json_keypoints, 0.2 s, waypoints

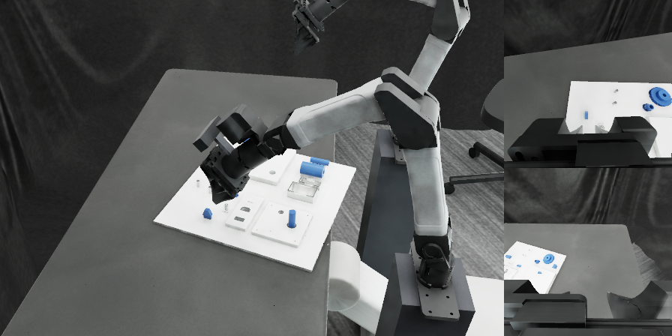R 317 -359 228, 74 4 -67, 2 -100 -4, 74. L 462 131 76, 68 -18 -71, -24 -97 1, 24. Camera 287 999 829, 9 -79 -61, -99 -12 0
{"right": {"points": [228.3, -364.2, 308.5, 316.5, -312.5, 230.1, 318.4, -406.4, 226.6]}, "left": {"points": [380.2, 152.3, 161.1, 456.9, 109.4, 76.5, 467.6, 152.6, 75.9]}}

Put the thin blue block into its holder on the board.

{"right": {"points": [228.6, -362.8, 308.5, 317.0, -311.9, 229.6, 318.6, -405.9, 226.9]}, "left": {"points": [391.1, 151.2, 144.3, 470.1, 109.5, 60.9, 480.1, 154.0, 60.7]}}
